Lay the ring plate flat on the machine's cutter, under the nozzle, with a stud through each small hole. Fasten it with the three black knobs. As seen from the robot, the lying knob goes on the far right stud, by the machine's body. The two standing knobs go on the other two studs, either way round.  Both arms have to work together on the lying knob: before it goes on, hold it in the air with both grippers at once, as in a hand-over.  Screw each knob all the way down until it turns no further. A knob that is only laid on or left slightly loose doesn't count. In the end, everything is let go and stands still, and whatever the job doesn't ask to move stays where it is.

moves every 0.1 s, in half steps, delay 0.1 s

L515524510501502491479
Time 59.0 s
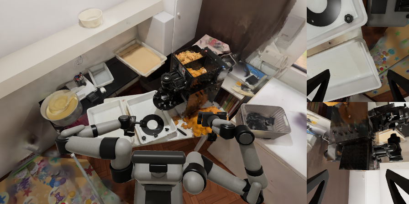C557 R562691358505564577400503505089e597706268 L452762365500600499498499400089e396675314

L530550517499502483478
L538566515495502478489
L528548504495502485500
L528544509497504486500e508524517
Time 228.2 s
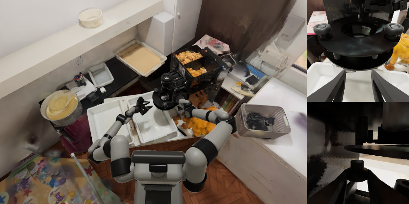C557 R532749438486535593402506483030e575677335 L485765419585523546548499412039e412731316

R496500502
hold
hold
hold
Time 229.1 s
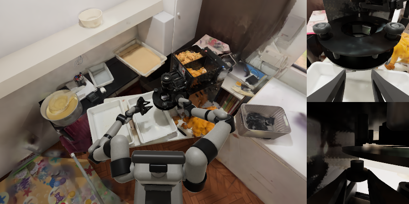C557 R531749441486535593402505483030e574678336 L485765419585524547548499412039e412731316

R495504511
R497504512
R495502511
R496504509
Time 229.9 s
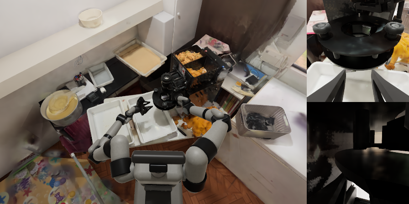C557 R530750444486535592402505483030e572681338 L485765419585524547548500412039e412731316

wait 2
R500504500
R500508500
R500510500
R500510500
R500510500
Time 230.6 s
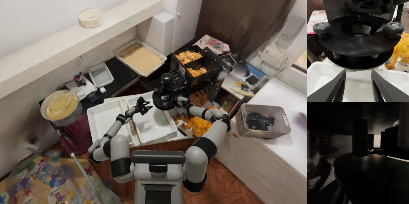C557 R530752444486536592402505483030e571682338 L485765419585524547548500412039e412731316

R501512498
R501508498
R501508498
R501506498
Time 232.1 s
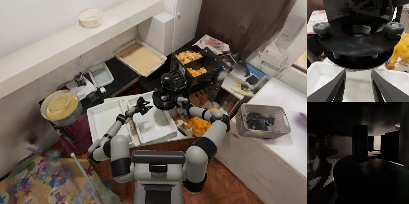C557 R530753444486535593401505484030e571683339 L485765419585524547548500412039e412731316

R500500500500512500490
R500500500502512501490
R501500498500508500514
R499502497500504500512
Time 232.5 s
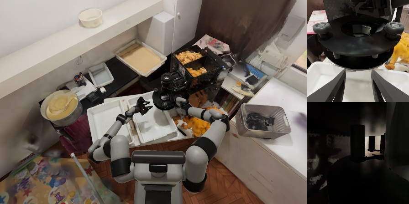C557 R530753444492535593401506490032e571683339 L485765419585524547548500412039e412731316

R498502499500502500509
hold
hold
hold
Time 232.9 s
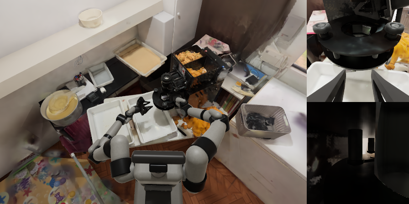C557 R530754444493535593401506490041e570683339 L485765419585524547548500412039e412731316

R502498501498494489500
R503498502497488479500
R503494502497486472500
R501488506500484471500
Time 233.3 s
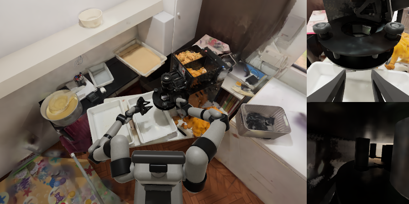C557 R531755444493538592402516486041e569681339 L485765419585524547548500412039e412731316

R497490505497482472500
R498494503497482472500
R499492504499482483500
R498492503499480494500
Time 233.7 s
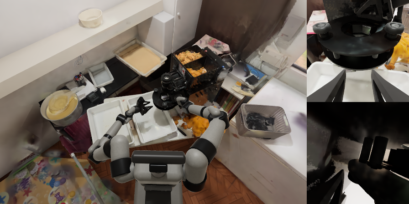C557 R531754444489541590409531474041e568678340 L485765419585524547548500412039e412731316

R501496503499488497485
R502496501501496498485
R500496500501498498493
R500496500501498498494
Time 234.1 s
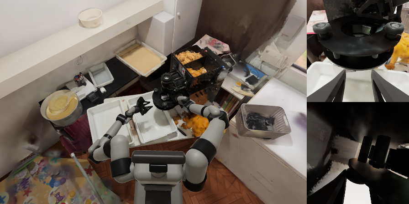C557 R530755444485542589410532470033e568677340 L485765419585524547548500412039e412731316

R500496500501498498494
R500498500501498498494
R501498503501508498504
R502500501500516500500
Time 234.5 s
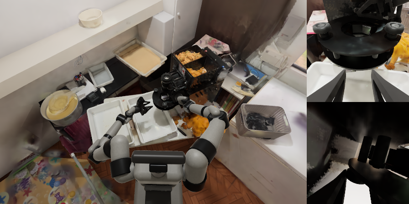C557 R530754444485542590410533470033e567677340 L485765419585524547548500412039e412731316

R503498502502520501500
R503500502500520500500
R503502502500522500500
R503502502500522500500
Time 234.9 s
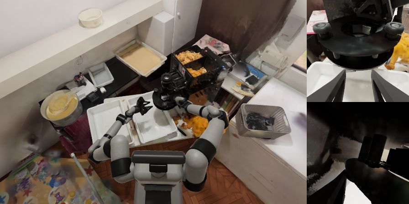C557 R530755444497541591407533483033e567677340 L485765419585524547548500412039e412731316

R502502501500514500515
R502502501499506502515
R502502501499502502511
hold
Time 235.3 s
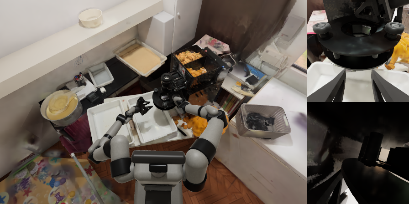C557 R530754444502540591406533488047e566677341 L485765419585524547548499412039e412731316

hold
hold
hold
R503500499500494500500
R502498501500486500500
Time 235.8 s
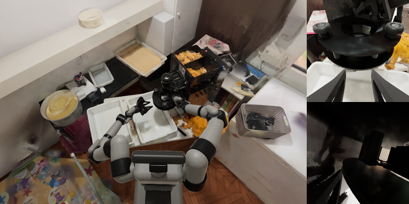C557 R530754444502541591406533487047e566677341 L485765419585524547548500412039e412731316

R500496500500480500500
R506496499500480500500
R506498499500480500500
R504498501501480498500
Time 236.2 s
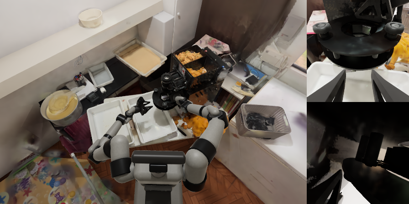C557 R529754444489542590409532474047e567677340 L485765419585524547548499412039e412731316

R503498499501488498480
R502500497500496500480
R502500497500498500489
R499500497500498500492
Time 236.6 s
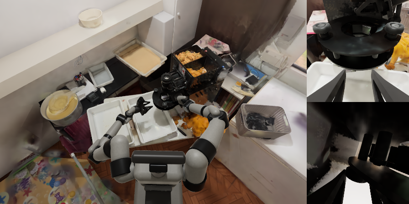C557 R530754444485542590410532470035e567677340 L485765419585524547548499412039e412731316

R501502498500498500492
R501502496498498499492
R499502497501506498490
R504504498501514498490
R501504498500520500490
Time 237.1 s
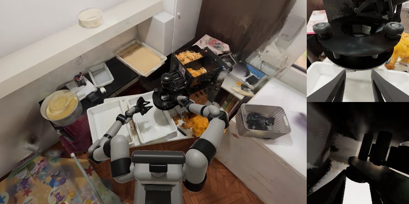C557 R530754444488541590409533473035e567677340 L485765419585524547548499412039e412731316

R500504500500522500490
R500504500500522500490
R500504500500520500490
R500504500500512500514
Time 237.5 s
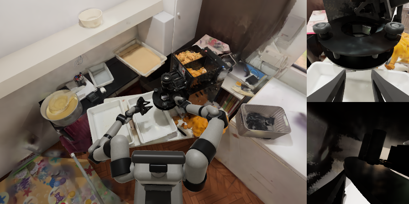C557 R530754444500540592407533486035e566677341 L485765419585524547548499412039e412731316

R500502500500506500514
R498502499500504500510
hold
hold
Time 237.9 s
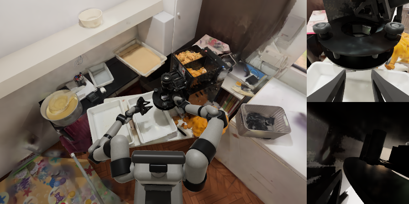C557 R531754445503540592406533488047e566677341 L485765419585524547548499412039e412731316

R498504499
R498502499497492501500
R497500501497484501500
R499494502500480500500
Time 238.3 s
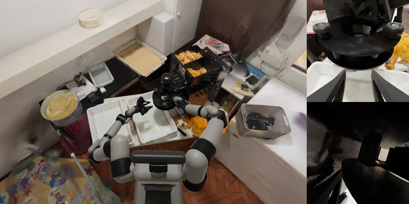C557 R529755444497542591407531483047e566677341 L485765419585524547548499412039e412731316

R509492504501482498500
R508492503501480498500
R503492502501480498500
R505494503501488498480
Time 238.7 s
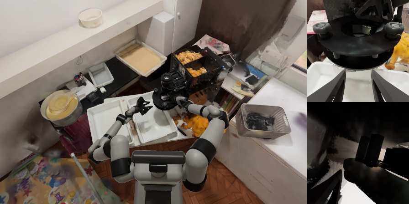C557 R529755444486543589410531471047e567677340 L485765419585524547548499412039e412731316

R505496503501496498480
R501496503501498498490
R501496503501498498491
R502496501501498498491e507504497
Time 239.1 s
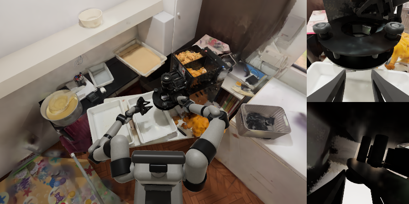C557 R530755444485543589410531470036e568677340 L485765419585524547548499412039e412731316

R502496501503498499491e507504497
R502494504503508499490
R502502501501516498490
R503500502503520499490
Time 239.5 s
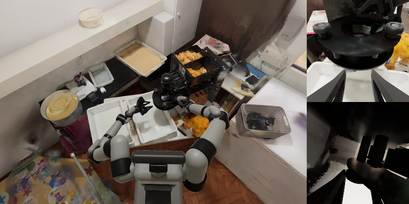C557 R530755444488542590409532473036e568678340 L485765419585524547548499412039e412731316

R503498502503520499490
R503500502501522498490
R503502502500522500490
R504502501500514500514
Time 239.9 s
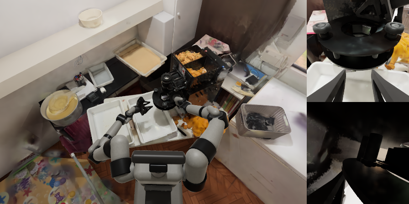C557 R530755444500541591406532486036e567678340 L485765419585524547548499412039e412731316

R503500502500506500512
R501498503500502500509
hold
hold
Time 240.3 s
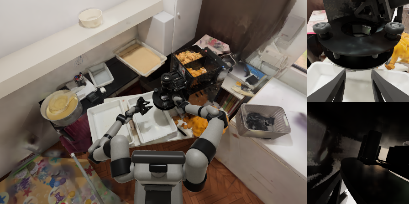C557 R530754444502540591406533488047e567678341 L485765419585524547548499412039e412731316

hold
R502500501500492500500
R500500500500484500500
R498498499498480499500
